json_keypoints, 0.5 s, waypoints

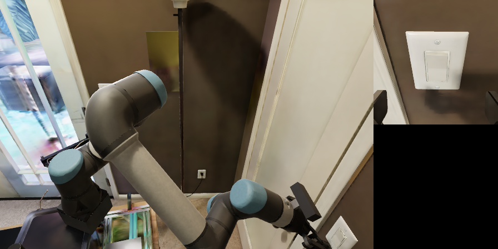R 73 -826 1209, 29 -76 -57, -93 -36 0, 85. Camera -351 -582 1799, 77 28 -58, 34 -94 0
{"arm": {"points": [38.3, -734.7, 1278.3, 122.3, -807.8, 1209.5, 24.4, -845.1, 1209.2]}}

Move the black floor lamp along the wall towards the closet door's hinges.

{"arm": {"points": [166.3, -675.8, 1303.0, 257.0, -741.5, 1235.1, 163.0, -788.3, 1236.0]}}
